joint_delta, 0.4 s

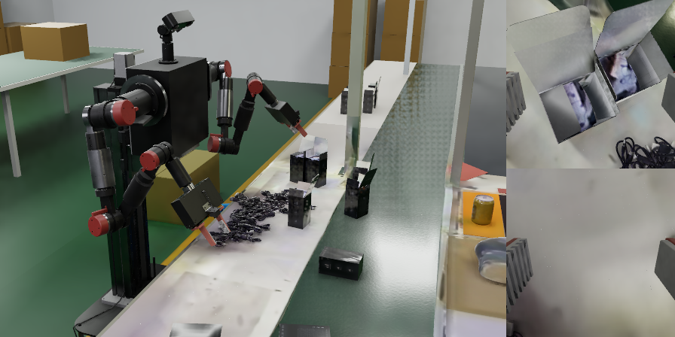R joints 102 -81 -75 -133 16 113 12, 336 -367 101, 55 1 -83, -22 -96 -16, 63. L joints -102 -120 133 -138 77 125 -24, 370 375 215, 53 38 -76, 69 -72 12, 70. Camera 943 -1741 856, -32 88 -34, 94 34 0

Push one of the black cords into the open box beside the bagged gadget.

R687428491655406682591492 L713552602506375215114500
